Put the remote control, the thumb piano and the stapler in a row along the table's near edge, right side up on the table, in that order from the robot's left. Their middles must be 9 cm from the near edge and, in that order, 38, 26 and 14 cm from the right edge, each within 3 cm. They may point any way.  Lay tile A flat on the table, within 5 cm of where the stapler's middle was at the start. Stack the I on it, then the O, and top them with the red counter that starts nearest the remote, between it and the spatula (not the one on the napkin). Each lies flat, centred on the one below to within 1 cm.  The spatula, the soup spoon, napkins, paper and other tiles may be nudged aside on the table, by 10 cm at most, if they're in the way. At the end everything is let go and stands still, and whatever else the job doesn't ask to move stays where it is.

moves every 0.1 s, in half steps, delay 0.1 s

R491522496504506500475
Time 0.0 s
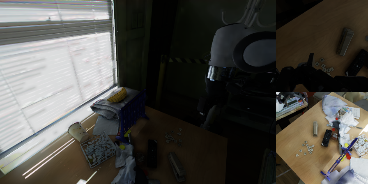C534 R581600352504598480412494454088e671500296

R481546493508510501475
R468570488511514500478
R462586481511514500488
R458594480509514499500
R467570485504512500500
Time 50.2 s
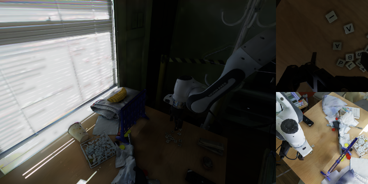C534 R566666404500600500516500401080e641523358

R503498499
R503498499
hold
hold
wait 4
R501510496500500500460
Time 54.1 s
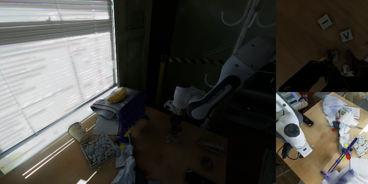C534 R568676401502600498515498401031e638528361

R486514510
R491510507
R496506505
R499504502
R503504499
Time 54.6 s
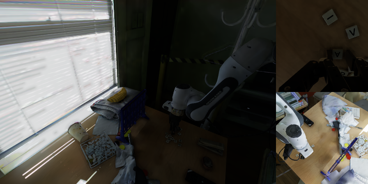C534 R565677402501600500515500401031e636529362

R503504499
R503504499
R503502499500500500469
R503498499500500500469
R503494499500500500472
R505494498500500500482
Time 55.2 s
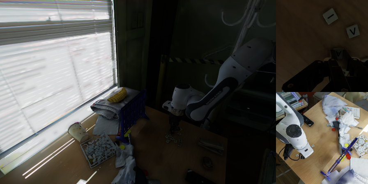C534 R565677402501600500515500401017e636529362

R505494498500500500484
R505494498500500500484
R505494498500500500484
R505494498
R505472498
R505452498
R500428466500490500490
R498408431498478499490
R503420401497470497490
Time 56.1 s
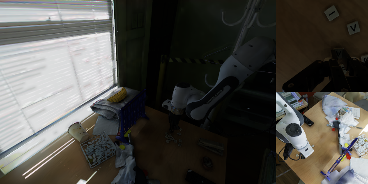C534 R562673401498600501518501402017e637527360

R513438385498468495490
R519460381498468495490
R524472409498476495490
R520478413500474496490
R513480413501472498490
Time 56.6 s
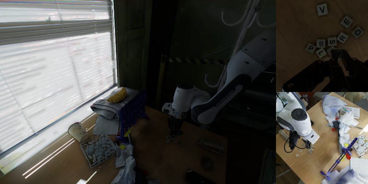C534 R561667384499600500533500406017e638520354

R508480405501470498490
R508480422503474499490
R509480420503474497490
R509480418505470498490
R507480408505468498490
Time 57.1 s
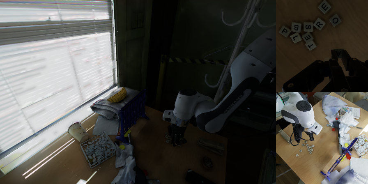C534 R559667369500600498546499411017e637518350

R510480429504474500490
R510482427504472500490
R509482424504468500490
R510484429505468498490
R508496428503464497490
